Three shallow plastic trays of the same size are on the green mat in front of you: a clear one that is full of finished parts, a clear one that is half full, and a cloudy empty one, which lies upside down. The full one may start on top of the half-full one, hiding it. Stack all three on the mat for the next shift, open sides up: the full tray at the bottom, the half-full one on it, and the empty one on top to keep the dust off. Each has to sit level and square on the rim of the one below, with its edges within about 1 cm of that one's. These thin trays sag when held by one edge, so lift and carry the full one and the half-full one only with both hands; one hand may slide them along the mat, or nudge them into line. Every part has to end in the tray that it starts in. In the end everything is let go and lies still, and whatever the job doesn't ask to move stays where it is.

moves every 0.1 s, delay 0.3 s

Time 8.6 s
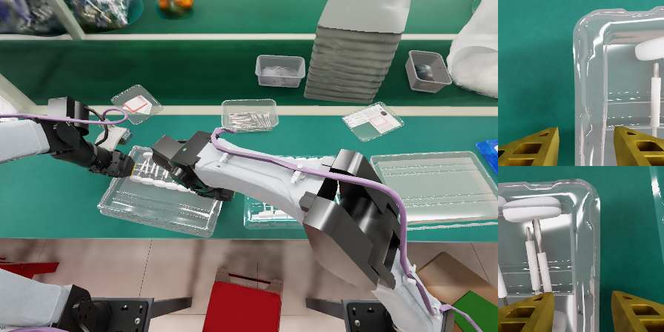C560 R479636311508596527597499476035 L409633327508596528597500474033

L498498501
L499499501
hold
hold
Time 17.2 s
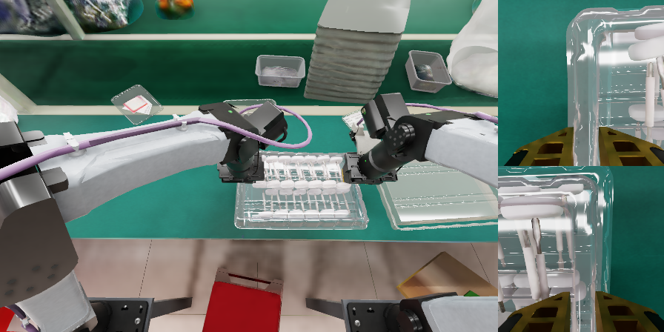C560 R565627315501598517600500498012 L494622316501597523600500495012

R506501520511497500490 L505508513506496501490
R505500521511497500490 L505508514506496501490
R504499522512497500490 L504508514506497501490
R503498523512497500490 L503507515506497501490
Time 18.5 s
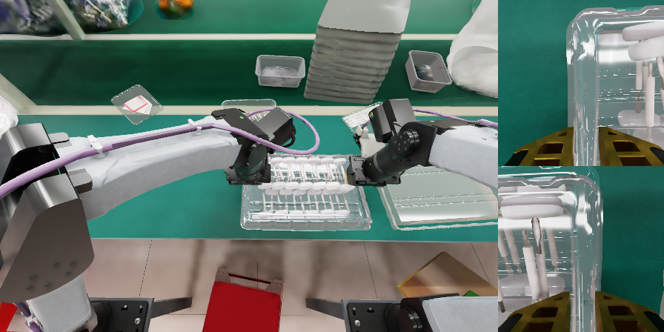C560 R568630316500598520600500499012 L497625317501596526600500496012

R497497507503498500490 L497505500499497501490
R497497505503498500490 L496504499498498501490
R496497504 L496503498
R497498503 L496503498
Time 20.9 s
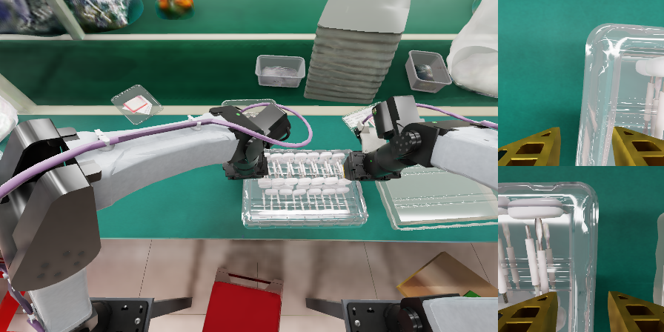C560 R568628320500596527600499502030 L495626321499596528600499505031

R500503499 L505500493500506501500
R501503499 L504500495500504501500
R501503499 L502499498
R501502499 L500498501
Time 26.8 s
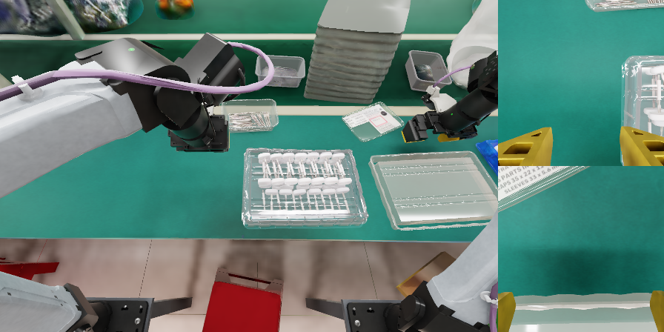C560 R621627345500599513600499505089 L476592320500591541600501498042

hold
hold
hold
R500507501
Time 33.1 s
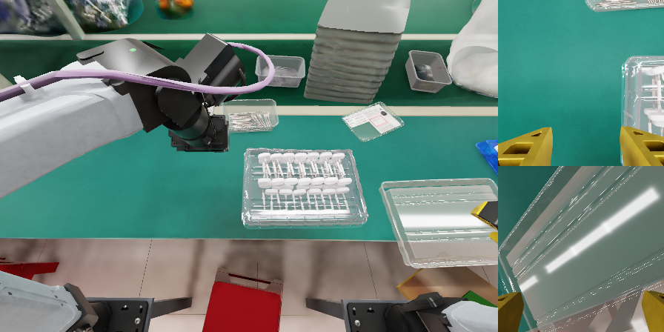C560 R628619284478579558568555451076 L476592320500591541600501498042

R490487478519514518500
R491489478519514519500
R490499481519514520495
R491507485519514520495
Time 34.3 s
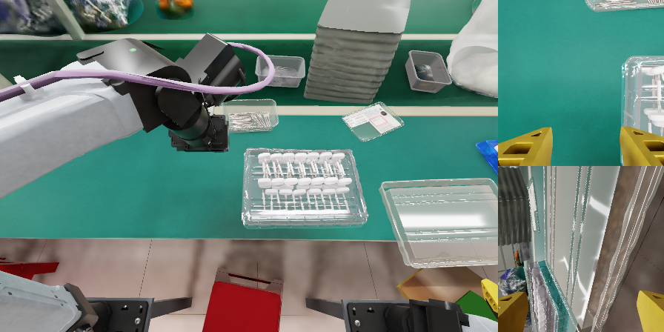C560 R627624263486547587514588455071 L476592320500591541600501498042

R506510504508508504500
R505508504507507505500
R503508504507507505500
R502510505508507506500
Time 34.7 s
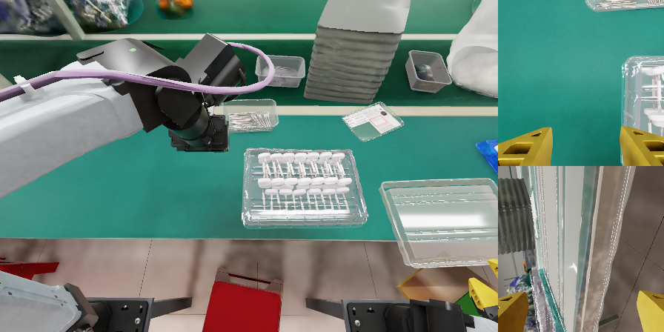C560 R627630264489543590509590458071 L476592320500591541600501498042

R501511505508508507500
R502510504508508507500
R502507504507507506500
R502504504506506505500
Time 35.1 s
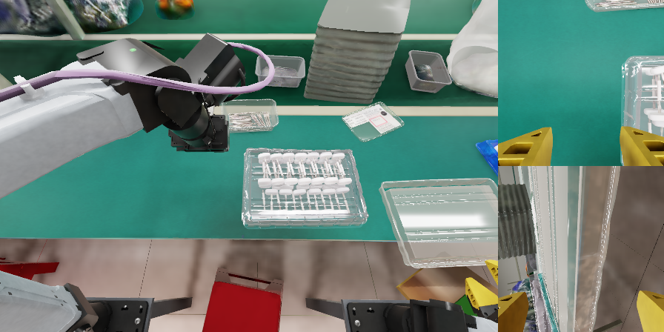C560 R628632264491541591507591460071 L476592320500591541600501498042

R501502504506505505500
R500501504506504505500
R500501504506504505500
R500501504506504505500
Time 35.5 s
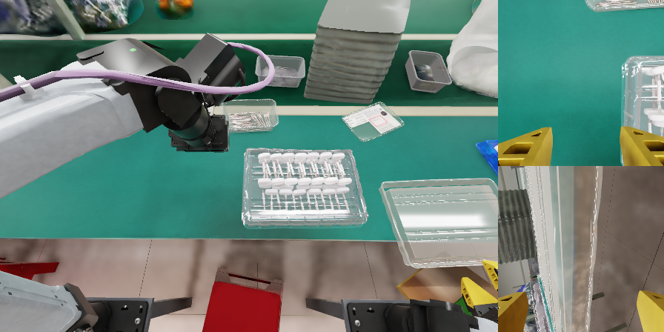C560 R628634264493540591505592460071 L476592320500591541600501498042

R500500503505503504500
R501499502503502502500
hold
hold
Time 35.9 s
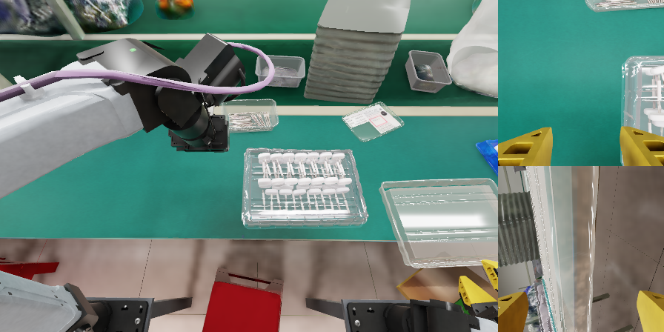C560 R628634265494536593501593464071 L476592320500591541600501498042

hold
hold
hold
R498500511
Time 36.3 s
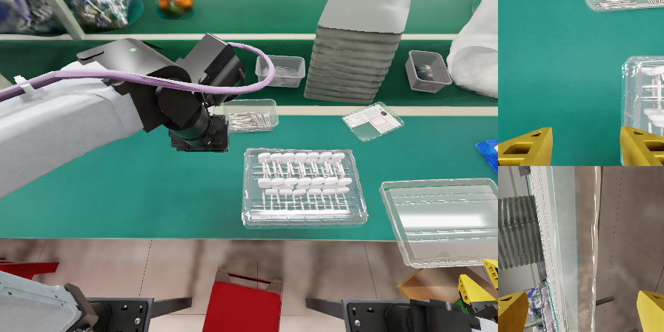C560 R629634265495535594500594465071 L476592320500591541600501498042

R498500522
R499500528
R504498530499499496500
R512493519499501493495
R514489511499502492495
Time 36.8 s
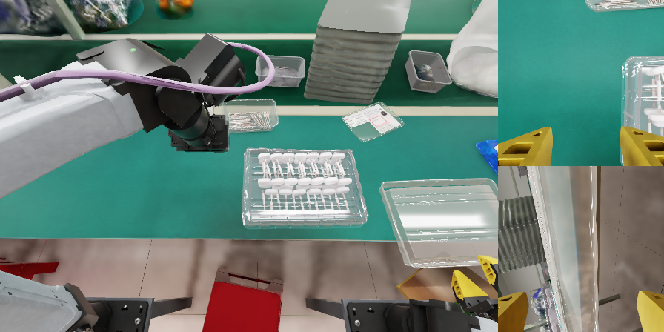C560 R625635270492534594494594466071 L476592320500591541600501498042

R513477506500502493490
R510466507500501493492
R506461508500500494485
R502460509501500497489
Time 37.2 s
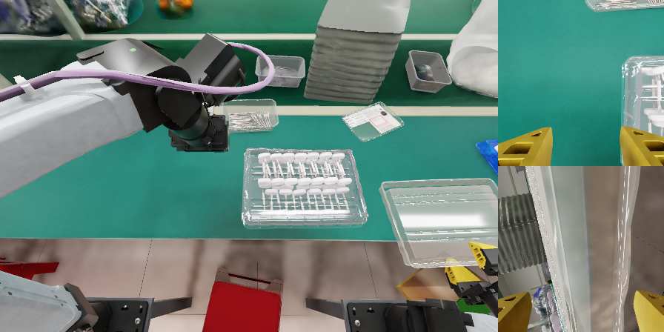C560 R626633274493535593495593465063 L476592320500591541600501498042

R500466508501500500485
R499472508501499501490
R500480506501499500487
R502485505501499499492
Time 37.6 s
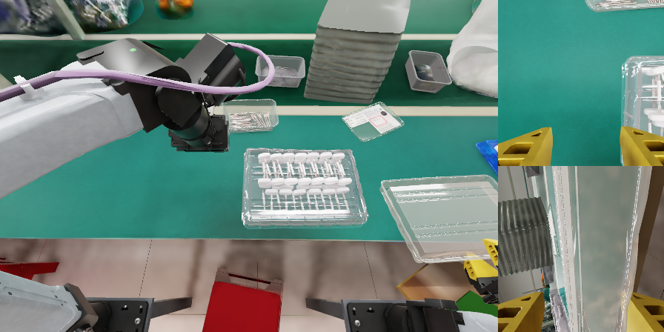C560 R628624276496536593499593464044 L476592320500591541600501498042

R504489503501499497465
R505491502501499496469
R505490502500499495476
R505489502499498495476
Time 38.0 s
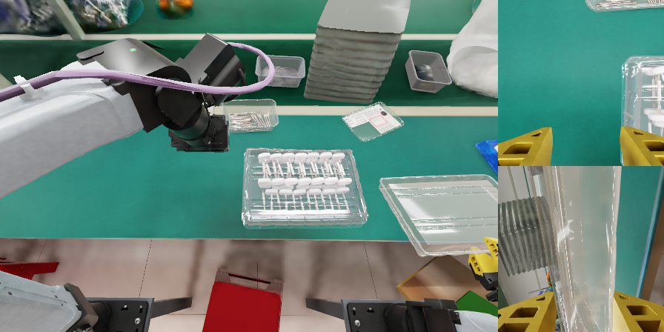C560 R627621277495535594495593465025 L476592320500591541600501498042

R505478501499498495476
R505466501499498495490
R504469501499498495490
R502478502499498495490
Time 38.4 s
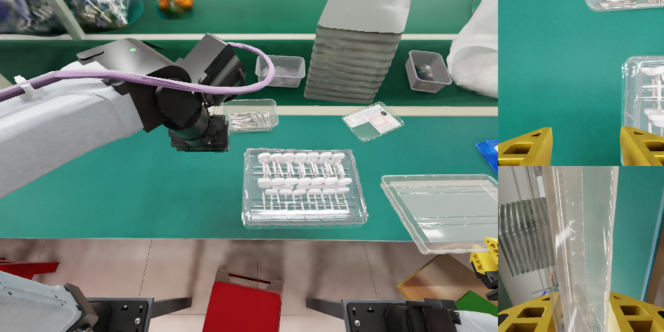C560 R627620277495534594494594466024 L476592320500591541600501498042

R500488502499498496490
R500491502499498496490
R501491502499498495490
R502491502499498495490
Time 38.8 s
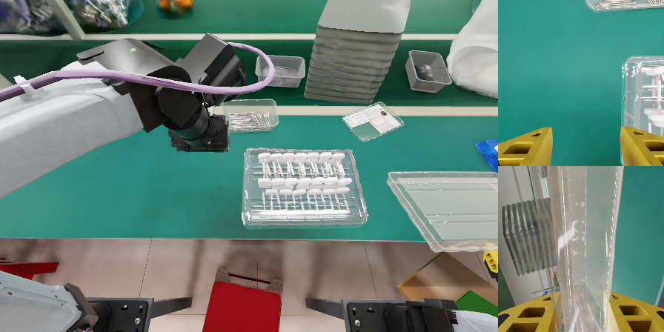C560 R628615277495534594495594466024 L476592320500591541600501498042

R502493501499498495490
R502495501499499496490
R501498500499499497490
hold
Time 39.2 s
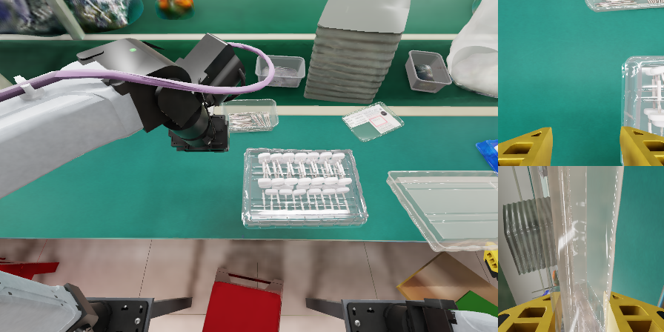C560 R628613277495534594496594466024 L476592320500591541600501498042

hold
hold
hold
hold
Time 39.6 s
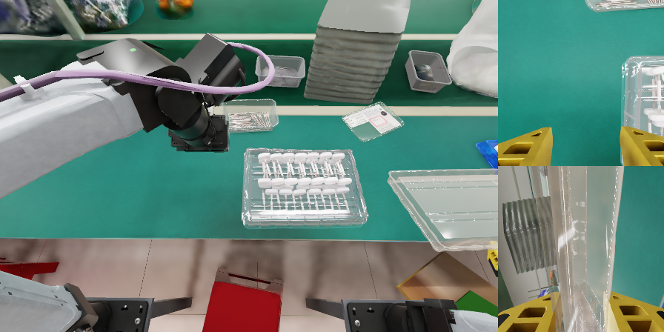C560 R628612277495535594498594465024 L476592320500591541600501498042

hold
R500494506500499495490
R500487512501497491490
R499477520502495484490
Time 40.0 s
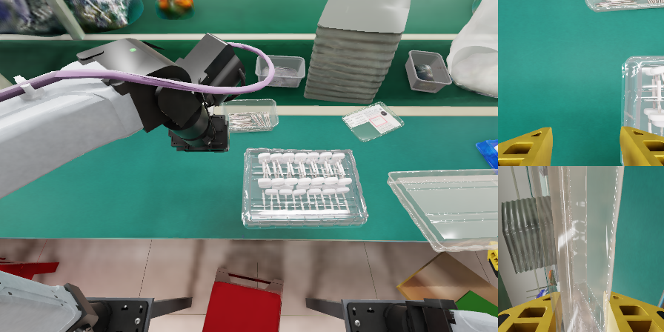C560 R628612277495535594499594465024 L476592320500591541600501498042

R500473525503495481490
R498470529504495479490
R497470530505496479490
R495471530506496479490
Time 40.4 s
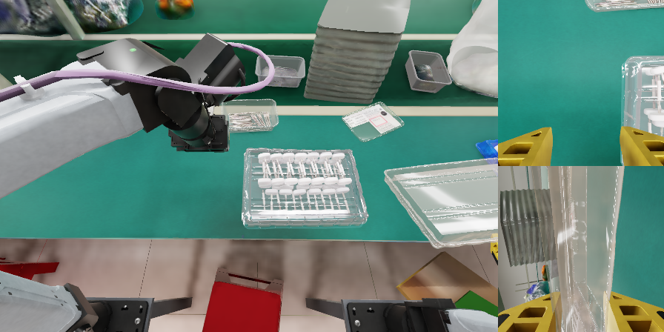C560 R626606282493536593516592465024 L476592320500591541600501498042

R497471530505497479490
R496472530505497478490
R496472530504497476490
R495473530504498475490
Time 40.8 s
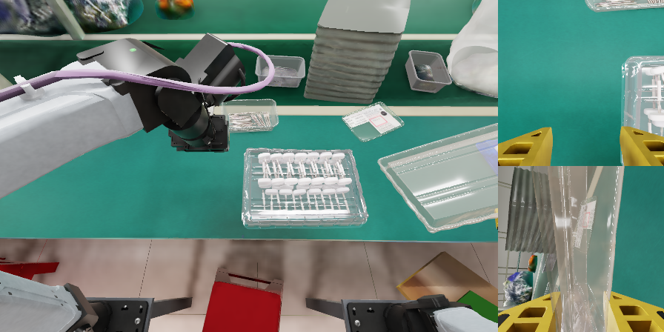C560 R620595292492534594539588472024 L476592320500591541600501498042

R494473530505499474490
R493473529505500473490
R492473529506500473490
R491473528506501472490
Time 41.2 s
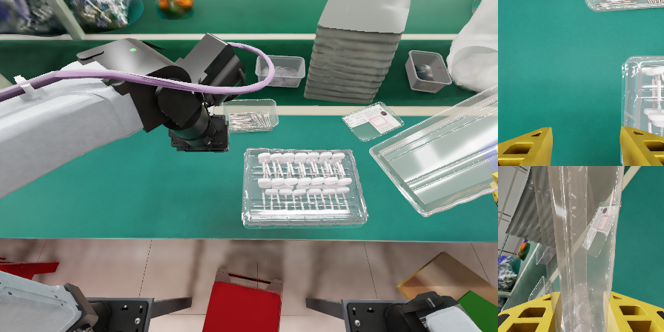C560 R612587302489534594560577479024 L476592320500591541600501498042

R491471529507501471490
R490468528509502469490
R491464528511502467490
R490460528513502466490
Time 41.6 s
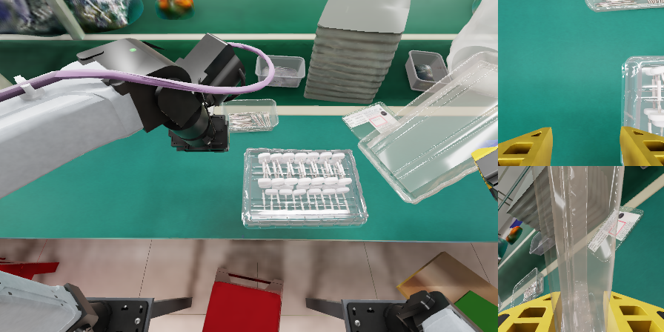C560 R601583310487535593576563487024 L476592320500591541600501498042

R490457528514502465490
R489457527515502465490
R489458525516503465490
R488459524517503466490
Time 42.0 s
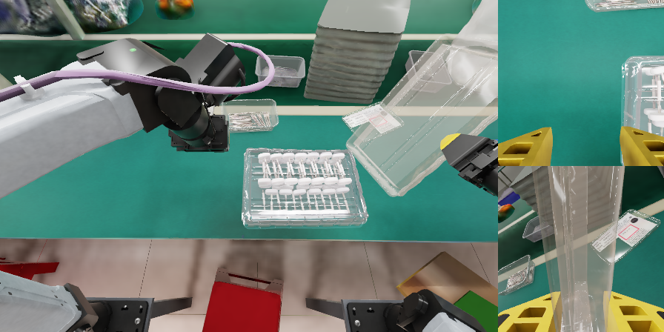C560 R590581316486538591590543495024 L476592320500591541600501498042

R487459523518503467490
R487459522519504468490
R486461521519504469490
R486464520519504471490
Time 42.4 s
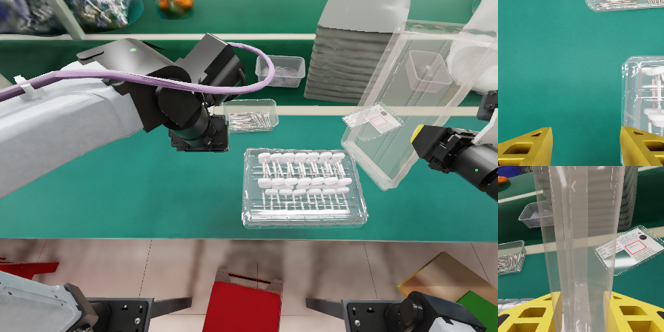C560 R578580320487540591599516507024 L476592320500591541600501498042

R486466519519504472490
R485469518520504473490
R484471516520504474490
R484476513519504474490
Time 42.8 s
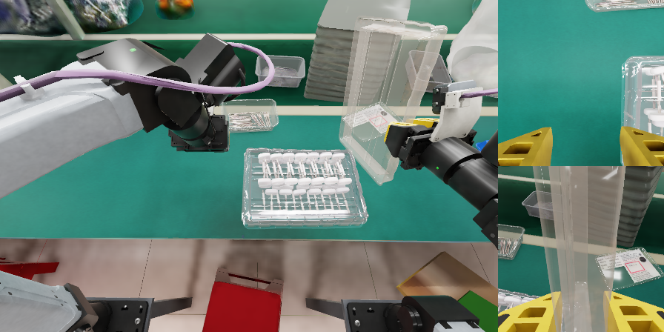C560 R566579322489538592598487517024 L476592320500591541600501498042

R484483511518504475490
R485490507516505476490
R485495505516505477490
R486496502516505477490
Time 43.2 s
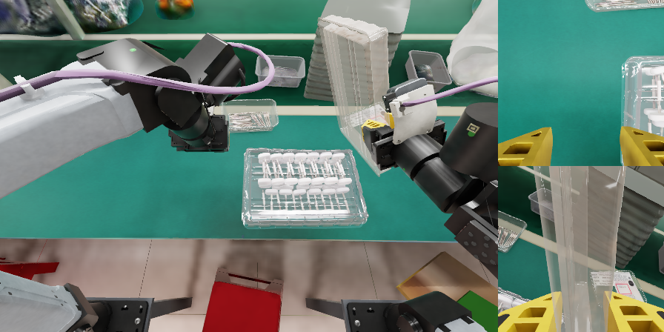C560 R555578323491533594588458524024 L476592320500591541600501498042

R487496501516505478490
R488497498516505479490
R489498497516505480490
R491501494516505481490
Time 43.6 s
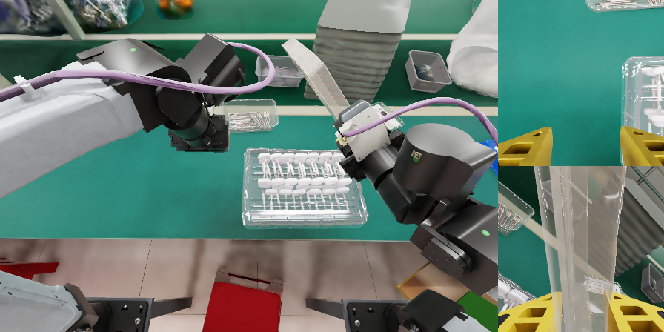C560 R546585320492532594570434528024 L476592320500591541600501498042

R493503492515505481490
R495504489515505482490
R496504487515505483490
R498506485515505483490
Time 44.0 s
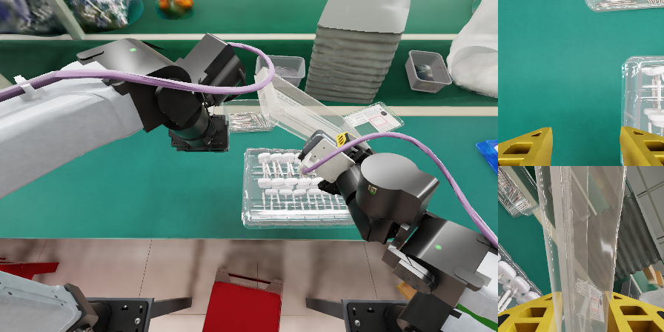C560 R539592315493529596546416528024 L476592320500591541600501498042

R500507485514506485490
R505499491513507492490
R508495493513508495490
R509493493512508498490
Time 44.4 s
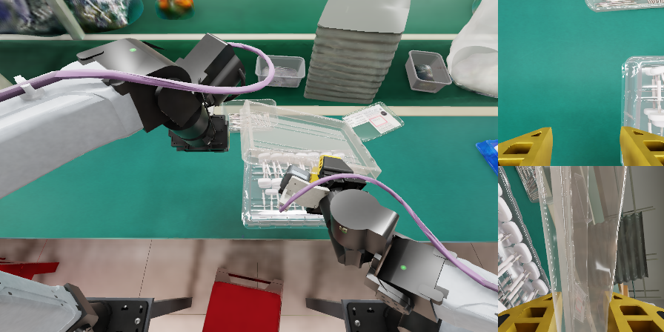C560 R535602308493525597519405526024 L476592320500591541600501498042

R508498491511507498490
R509499492509507498490
R510495495509507502490
R510493497509507504490
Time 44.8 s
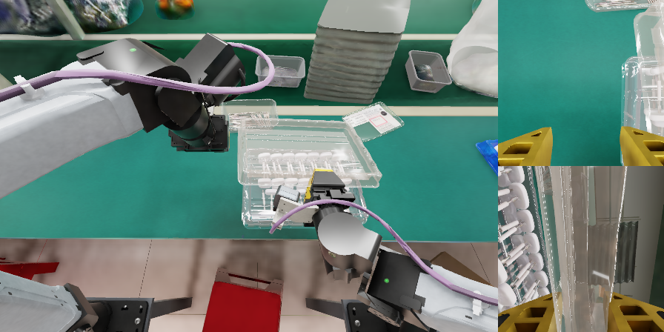C560 R534605305495521598505402522024 L476592320500591541600501498042

R510493497508507504490
R510496496508507503490
R510496495507507504490
R510497495507507504490
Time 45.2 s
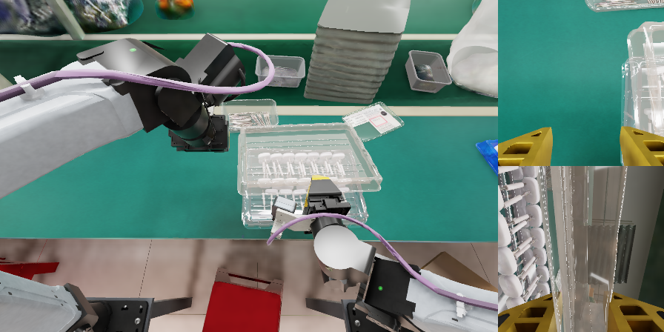C560 R534607303496519598497402519024 L476592320500591541600501498042

R511495496507507505490
R511494498507507506490
R511493500506507507490
R511491501506507508490
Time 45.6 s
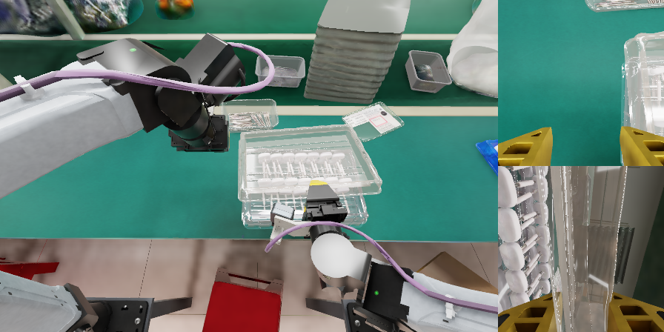C560 R534609301496518598492402518024 L476592320500591541600501498042

R510491501506507509490
R510491501506507509490
R510491501506507509490
R509491501505506508490
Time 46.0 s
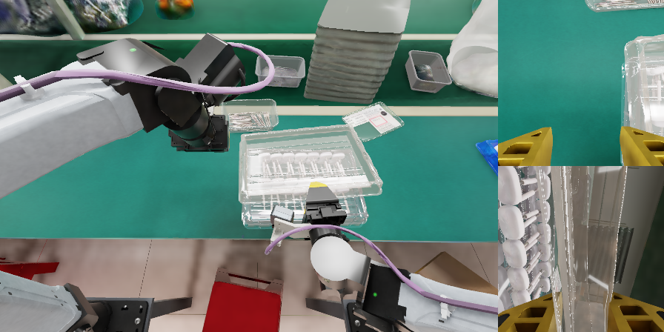C560 R534609301496518598490402517024 L476592320500591541600501498042

R505491501505504508490
R502491501504503508490
R500492501503501507490
R499494501502500505490
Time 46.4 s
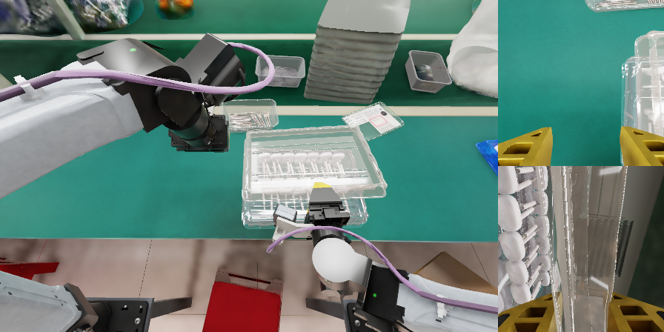C560 R537609301500515599493401515024 L476592320500591541600501498042

R498496501501500504490
R499498500
hold
hold
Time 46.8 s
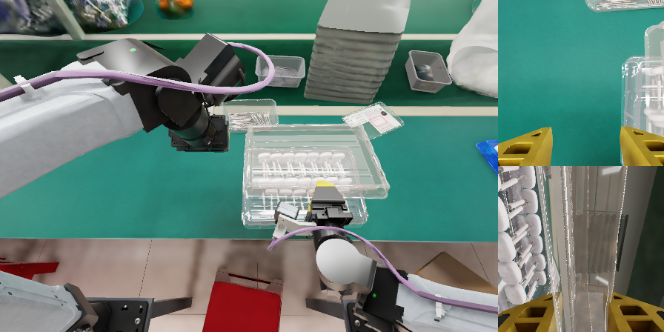C560 R537607301501512599498401512024 L476592320500591541600501498042

hold
L507501501500500499500
L515502502501501498500
L529504504502501496500
